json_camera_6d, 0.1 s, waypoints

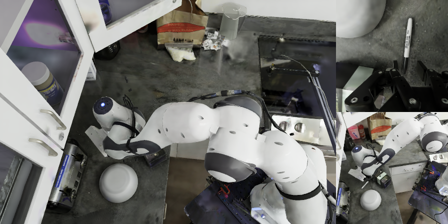R -209 126 1147, 1 44 90, -67 -67 33, 40. Camera 1152, 0 -45 -89
{"arm": {"position": [-0.209, 0.126, 1.147], "rotation": [-0.746, 0.602, -0.285, -0.666, -0.667, 0.333], "gripper": 0.040}}

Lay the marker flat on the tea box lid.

{"arm": {"position": [-0.218, 0.129, 1.153], "rotation": [-0.763, 0.577, -0.293, -0.647, -0.681, 0.344], "gripper": 0.040}}
